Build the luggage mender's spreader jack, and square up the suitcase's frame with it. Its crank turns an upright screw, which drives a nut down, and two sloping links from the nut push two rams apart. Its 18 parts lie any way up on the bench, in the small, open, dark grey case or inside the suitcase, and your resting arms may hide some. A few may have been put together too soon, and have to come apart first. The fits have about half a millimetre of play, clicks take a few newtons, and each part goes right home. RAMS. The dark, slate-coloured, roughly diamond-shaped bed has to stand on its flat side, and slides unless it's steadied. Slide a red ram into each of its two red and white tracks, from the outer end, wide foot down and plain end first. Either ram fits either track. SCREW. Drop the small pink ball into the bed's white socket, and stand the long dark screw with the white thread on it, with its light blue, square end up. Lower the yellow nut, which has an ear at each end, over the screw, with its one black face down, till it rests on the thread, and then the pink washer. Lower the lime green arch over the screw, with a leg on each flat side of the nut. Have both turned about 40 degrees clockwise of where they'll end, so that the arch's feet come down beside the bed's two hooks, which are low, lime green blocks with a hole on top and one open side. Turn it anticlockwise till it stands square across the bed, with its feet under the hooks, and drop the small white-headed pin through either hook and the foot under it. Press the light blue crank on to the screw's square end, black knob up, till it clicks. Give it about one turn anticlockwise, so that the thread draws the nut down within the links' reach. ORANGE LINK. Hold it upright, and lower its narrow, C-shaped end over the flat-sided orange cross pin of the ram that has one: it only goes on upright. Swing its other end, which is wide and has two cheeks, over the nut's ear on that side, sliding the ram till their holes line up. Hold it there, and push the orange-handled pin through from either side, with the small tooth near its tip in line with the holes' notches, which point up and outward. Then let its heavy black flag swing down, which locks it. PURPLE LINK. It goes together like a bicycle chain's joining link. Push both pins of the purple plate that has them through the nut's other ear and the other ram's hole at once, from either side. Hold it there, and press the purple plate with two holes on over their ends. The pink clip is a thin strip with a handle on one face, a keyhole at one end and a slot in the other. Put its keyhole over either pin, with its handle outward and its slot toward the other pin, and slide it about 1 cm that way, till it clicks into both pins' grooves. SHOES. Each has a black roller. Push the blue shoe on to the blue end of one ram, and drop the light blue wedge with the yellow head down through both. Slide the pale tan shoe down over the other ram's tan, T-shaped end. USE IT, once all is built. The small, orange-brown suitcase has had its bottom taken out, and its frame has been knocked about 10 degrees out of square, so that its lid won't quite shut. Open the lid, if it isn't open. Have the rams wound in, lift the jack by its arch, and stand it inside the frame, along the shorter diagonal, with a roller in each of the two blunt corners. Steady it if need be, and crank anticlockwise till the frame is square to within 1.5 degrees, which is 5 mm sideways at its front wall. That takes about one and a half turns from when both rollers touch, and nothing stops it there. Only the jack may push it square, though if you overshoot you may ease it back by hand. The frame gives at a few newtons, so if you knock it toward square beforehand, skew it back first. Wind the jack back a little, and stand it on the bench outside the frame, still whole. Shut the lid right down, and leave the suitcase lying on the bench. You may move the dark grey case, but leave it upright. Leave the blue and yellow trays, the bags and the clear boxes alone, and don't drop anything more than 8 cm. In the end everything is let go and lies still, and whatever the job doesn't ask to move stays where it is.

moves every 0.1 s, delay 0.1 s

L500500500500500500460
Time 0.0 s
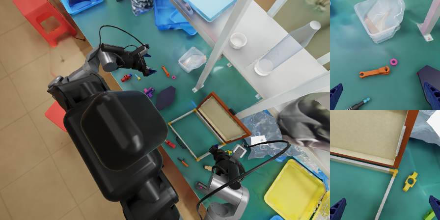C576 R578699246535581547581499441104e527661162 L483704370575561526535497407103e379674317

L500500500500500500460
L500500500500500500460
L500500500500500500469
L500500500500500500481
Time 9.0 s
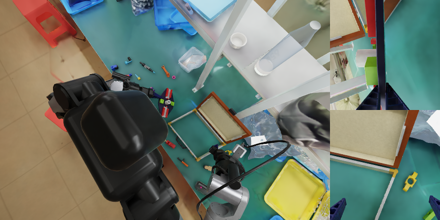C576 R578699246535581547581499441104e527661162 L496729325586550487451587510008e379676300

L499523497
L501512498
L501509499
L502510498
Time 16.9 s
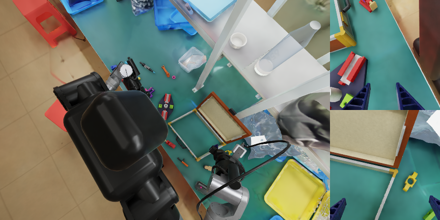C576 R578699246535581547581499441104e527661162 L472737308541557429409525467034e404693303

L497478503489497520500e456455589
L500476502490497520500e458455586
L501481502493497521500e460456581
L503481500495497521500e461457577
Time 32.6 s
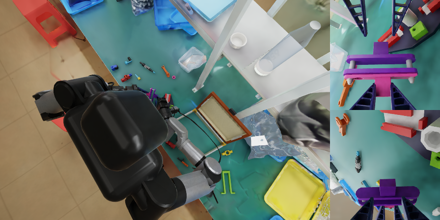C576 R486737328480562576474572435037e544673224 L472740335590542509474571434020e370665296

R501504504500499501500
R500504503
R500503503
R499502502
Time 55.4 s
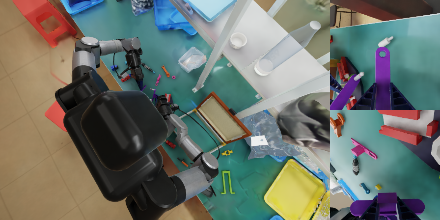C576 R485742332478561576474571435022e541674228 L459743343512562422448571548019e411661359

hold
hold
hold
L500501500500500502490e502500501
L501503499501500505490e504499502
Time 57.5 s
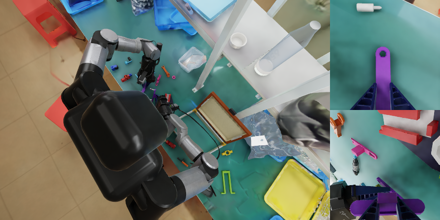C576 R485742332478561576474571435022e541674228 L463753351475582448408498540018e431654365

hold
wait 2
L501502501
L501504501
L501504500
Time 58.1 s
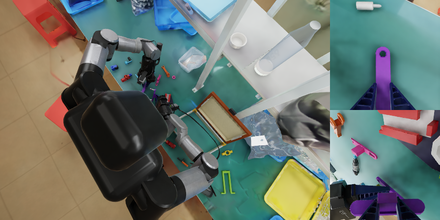C576 R485742332478561576474571435022e541674228 L463754351475582448408498540018e432655365

L500505500
L500506500
L499505500
L499503500
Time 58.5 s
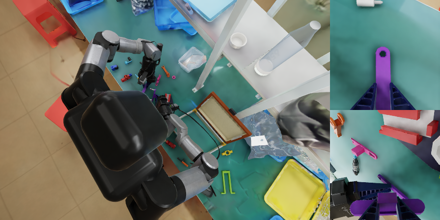C576 R485742332478561576474571435022e541674228 L464755351476582448408498540018e433656364

L499502499
L499502499
L498501499
L498501499
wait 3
R506496499499503501490e503498497
R520485497496509506490e511491492
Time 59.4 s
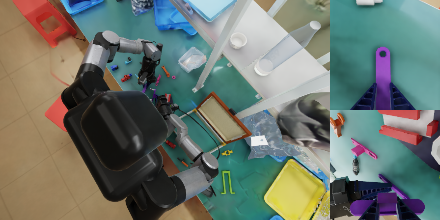C576 R485741332478562576473571435022e543672227 L464756351476582448408498540018e433656364

R538471493493517511490e521481485
R549457488492523513490e528471481
R547448481492524514490e529465477
R540446475492522513490e526463476
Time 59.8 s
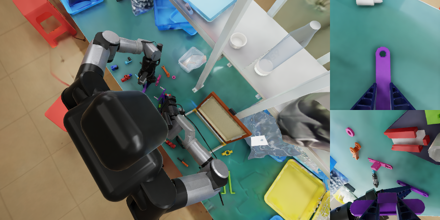C576 R503726326489568573441554440022e551664221 L464756351476582448408498540018e433656364

R531451472493519511490e521464477
R522461474494515508490e515470481
R513475482496509504490e508481488
R505488493499503501490e503492495
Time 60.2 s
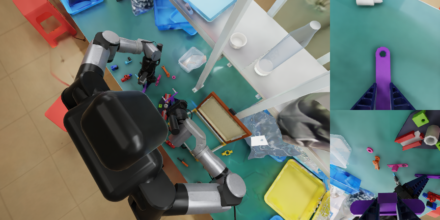C576 R512711316495573568423540451022e557653213 L464756351476582448408498540018e433656364

R502497498
hold
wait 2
R506504497499504501490e499502496
R520516490497512506490e497507485
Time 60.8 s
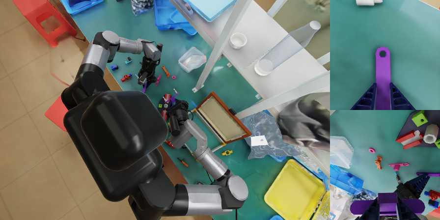C576 R513711316496574568421539453022e557653210 L464756351476582448408498540018e433656364

R538532478494523512490e493513470
R553548463491533516490e489515458
R557559447490538518490e484514451
R556565431489540517490e481511448
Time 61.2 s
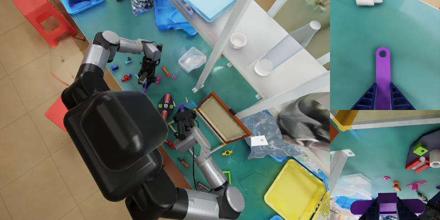C576 R531728302506580559402516488022e553657197 L464756351476582448408498540018e433656364

R550564420488539515490e479506451
R538555420488534511490e480502458
R527542431490526508490e483499468
R515526455494516505490e489498480
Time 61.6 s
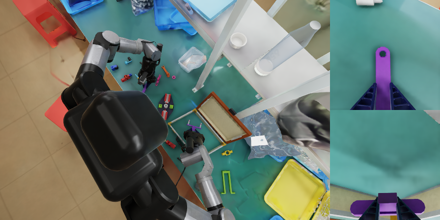C576 R547750272515590540406501535022e547659181 L464756351476582448408498540018e433656364

R507510481498507501490e496499492
R502502497
hold
hold
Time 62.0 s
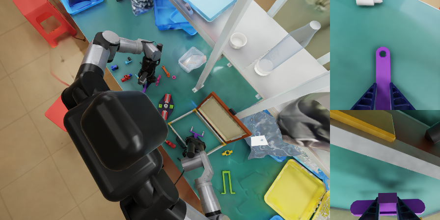C576 R549752267517591538408500540022e545658177 L464756351476582448408498540018e433656364

hold
R500502499
R501503499
R500504499
R499505500e491509495
R499504500e489510495
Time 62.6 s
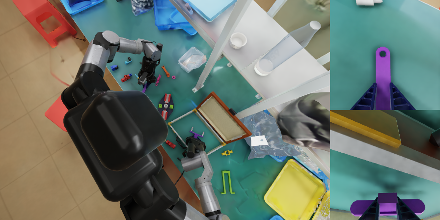C576 R549754267517591538408501539022e544659177 L464756351476582448408498540018e433656364

R501503500
R502503500501500499490
R500504500
R500504500
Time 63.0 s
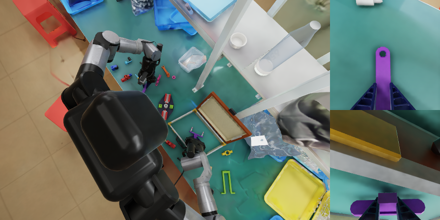C576 R549755267518591538408501540022e541662176 L464756351476582448408498540018e433656364

R500503500
Re494505498
Re495505498
hold
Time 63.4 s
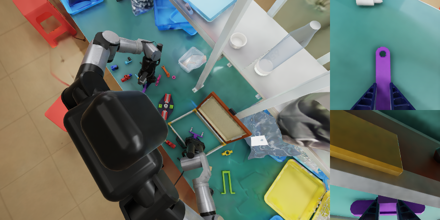C576 R549756267517591538408501540022e540663176 L464756351476582448408498540018e433656364

hold
hold
hold
L500500500
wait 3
R500500500500500500514 L500500500499501500514
R500500500500500500509 L500500500499501500509
R500500500500500500507 L501500500500500500507
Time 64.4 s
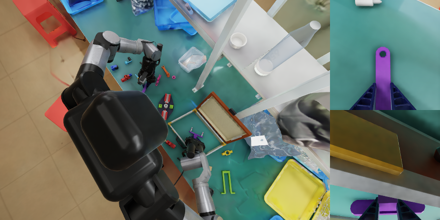C576 R549756267518591538408501540030e540663175 L463756351475581447409498541027e433656364

L502499501
L502499501
L502499501
R500494499 L502493502
R499488498 L503488504
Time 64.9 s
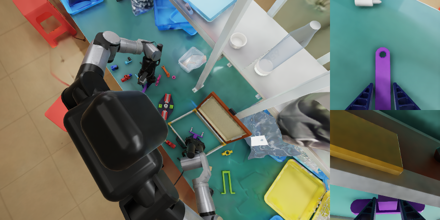C576 R549755266517591538408501540030e540663175 L463755351475581448409498541027e433656364

R500487498 L503488503
R499488498 L503488502
R499486498e498495493 L502487503
R499488498e497497494 L502488503
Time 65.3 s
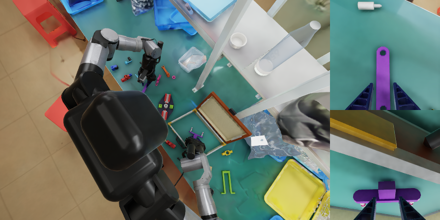C576 R548750266517591538408501540030e541660174 L464750353475581448409498541027e432653365

R500493499 L502494501
R501498499 L501498500
hold
hold
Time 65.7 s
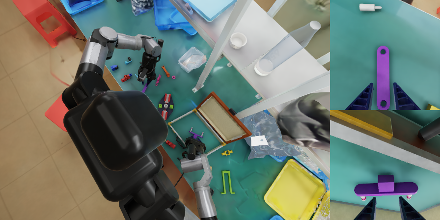C576 R548749265517591538408501540030e540660173 L464749353475582448409498541027e431651366

L501487500500500500513
L501475500500500500513
L501481500500500499508
L501494499
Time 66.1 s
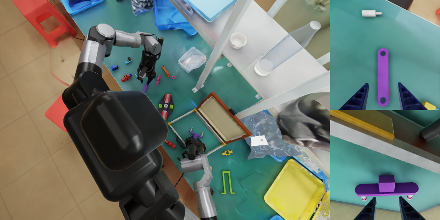C576 R548749265517591538408501540030e540660173 L464742353475582448409499541039e430649367

hold
hold
hold
Le500501500
L499501499499501499500e500501500
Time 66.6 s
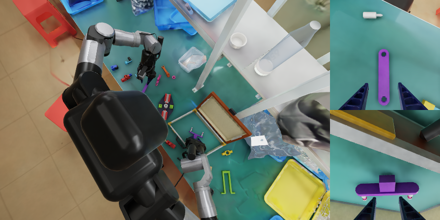C576 R548749265518591538408501540030e540660173 L465742353476582448409499541039e429648367

L498501500499503498500e499500500
L497501501500505498500e498500500
L496501501499506497500e497500500
L497501500498507495500e496500500
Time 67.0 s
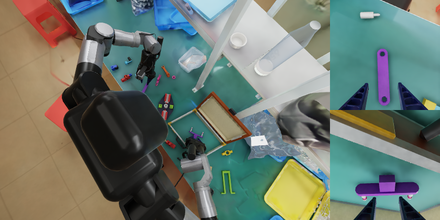C576 R548749265518591538408501540030e540660173 L464743353475582448411503546039e429648367

L496502502499508495500e495500500
L495502502499510494500e495500500
L495501502498512493500e495499500
L494501503498513493500e494499500
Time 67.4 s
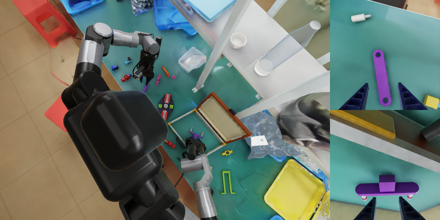C576 R548749265518591538408501540030e540660173 L462743354475583450419511558039e427648367

L495502502498513492500e494500500
L494502502498514491500e492499500
L493502503498516491500e492499500
L493502503497517491500e493499500
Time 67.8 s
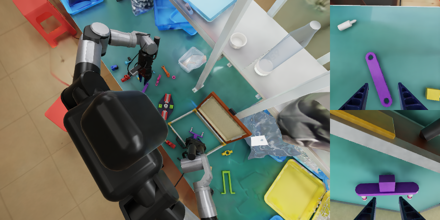C576 R548749265518591538408501540030e540660173 L460744355475584453436522573039e424647367

L493502503497517490500e492499500
L492502504498518490500e491498500
L491502503498519490500e491498499
L492502503497520490500e491499499
